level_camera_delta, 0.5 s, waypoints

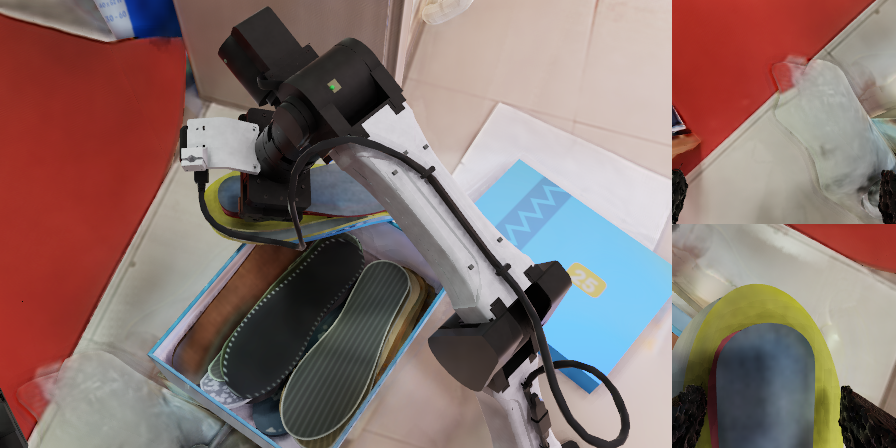R -89 644 386, -41 90 13, -5 -17 98, 68. L -341 617 112, -22 88 41, 88 0 47, 94. Camera 918, 0 88 47, 100 -1 0

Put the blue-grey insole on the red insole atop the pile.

R529445504513507511499 L500500500
